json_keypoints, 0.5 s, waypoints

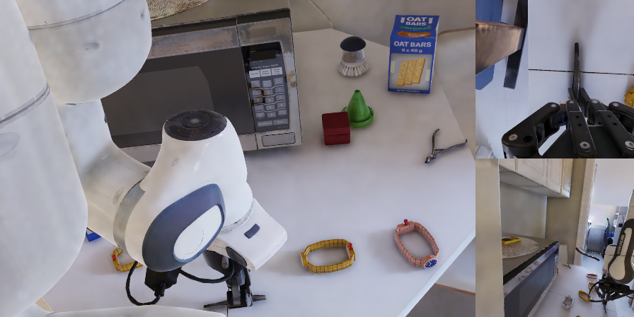R 315 -16 17, 1 -1 -100, 98 21 0, 10. Camera -101 -184 691, 71 23 -66, 17 -97 -15
{"arm": {"points": [314.3, -14.4, 136.9, 300.3, -19.3, 16.9, 329.7, -13.1, 17.0]}}

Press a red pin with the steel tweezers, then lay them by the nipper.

{"arm": {"points": [328.9, 41.8, 185.3, 321.4, 35.7, 65.2, 337.0, 48.3, 65.3]}}
